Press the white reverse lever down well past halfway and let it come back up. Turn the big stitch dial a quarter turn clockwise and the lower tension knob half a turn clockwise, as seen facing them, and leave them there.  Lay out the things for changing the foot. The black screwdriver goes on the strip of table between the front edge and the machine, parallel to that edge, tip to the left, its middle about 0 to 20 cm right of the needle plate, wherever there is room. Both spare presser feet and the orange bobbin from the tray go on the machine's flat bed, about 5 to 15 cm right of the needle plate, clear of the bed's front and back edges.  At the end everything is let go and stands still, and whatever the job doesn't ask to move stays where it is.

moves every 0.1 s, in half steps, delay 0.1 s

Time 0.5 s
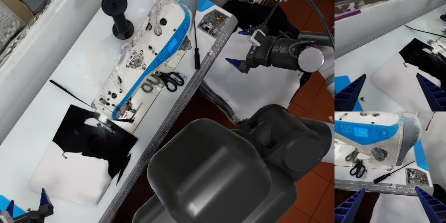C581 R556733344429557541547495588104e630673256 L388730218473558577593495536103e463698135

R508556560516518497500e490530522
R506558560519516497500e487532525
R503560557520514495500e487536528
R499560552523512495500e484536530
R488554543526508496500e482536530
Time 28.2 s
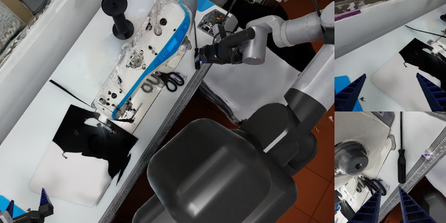C581 R530762339450585516587550502036e601646317 L388730218473558577593495536103e463698135

hold
hold
R501508504500500497500e496504504
R502526514499500484500e481516515
R503540524496498471500e459526526
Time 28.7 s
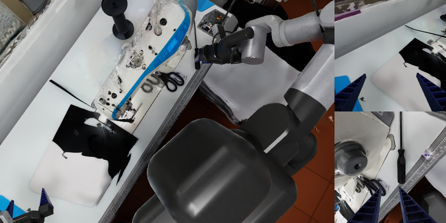C581 R531764339453587516588547501036e599647318 L388730218473558577593495536103e463698135

R499540528496494466500e442528534
R499530528496494463500e433522533
R498516521496494466500e438514527
R495504515498496480500e458506516
R497500508499498493500e483500505
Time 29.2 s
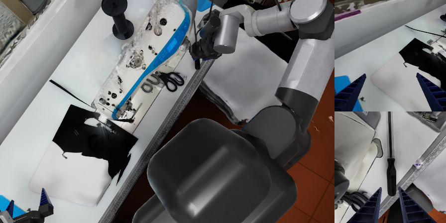C581 R531771344480597510598520504036e587652325 L388730218473558577593495536103e463698135

hold
hold
hold
hold
R500510500
R500520500
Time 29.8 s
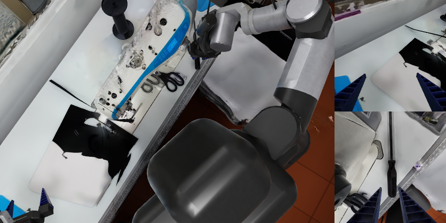C581 R531772345482598510598518504036e584652326 L388730218473558577593495536103e463698135

R503516500
R501516501
R500518503
R501514499e504518499
R503510500e509516498
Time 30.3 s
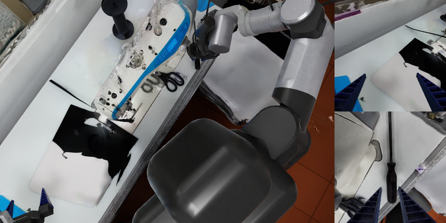C581 R531776345482598510598518505036e583655326 L388730218473558577593495536103e463698135

R500510500
R501508501
R499506501
R499504501500500500464
R499502499500500500464
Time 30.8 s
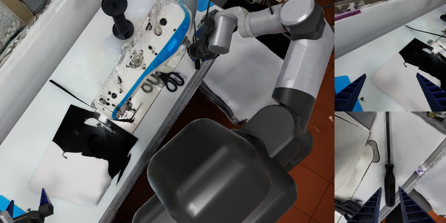C581 R531778345482598510598517505029e583657326 L388730218473558577593495536103e463698135

R500500500500500500479
R500500500500500500479
R500500500500500500479
R500494500
R501490501
R503480506
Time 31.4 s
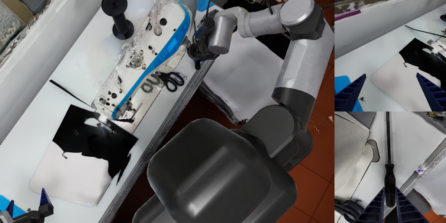C581 R531777345483598510598517505022e584657326 L388730218473558577593495536103e463698135

R501476507
R501472510
R501470507
R501480507
R499492501
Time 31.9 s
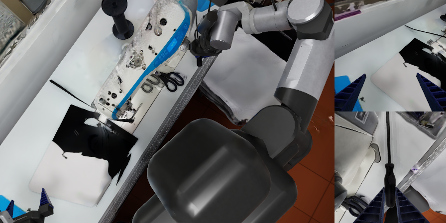C581 R532772346483598510598517504022e586654326 L388730218473558577593495536103e463698135

hold
hold
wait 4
R509496489499496499490e506494497
R532488455493486495490e520482493
R564478410483474491490e536468483
